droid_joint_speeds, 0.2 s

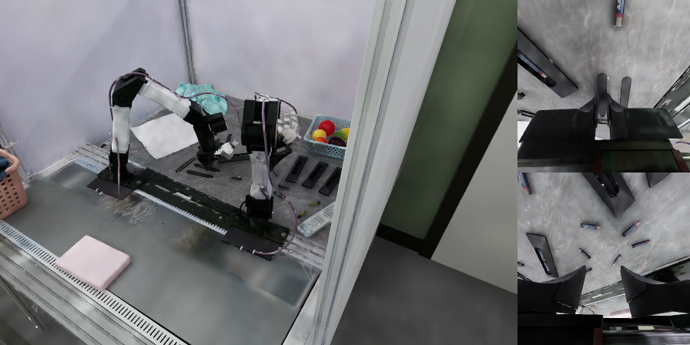R joints 19 86 62 -61 8 60, 241 -220 91, 13 -11 -99, -67 -74 -1, 69. L joints -53 107 67 -37 8 32, 208 25 16, 3 -27 -96, -100 -8 -1, 16. Camera -712 -644 902, 70 33 -64, 43 -90 0

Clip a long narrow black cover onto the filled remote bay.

[0.00, 0.00, 0.00, 0.00, 0.00, 0.00, 0.21, 0.04, -0.32, 0.09, -0.03, 0.00, -0.03, 1.00]
